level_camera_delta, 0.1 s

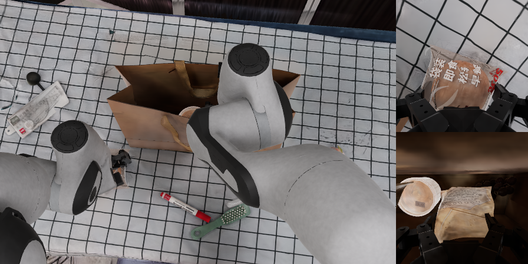R 83 950 318, 0 100 0, 100 0 -7, 65. L -240 1076 219, 0 100 -1, -92 0 -39, 85. Camera 1095, 0 96 29, 100 0 0

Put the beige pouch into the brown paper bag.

R499500503500500500460 L500498500500500500500
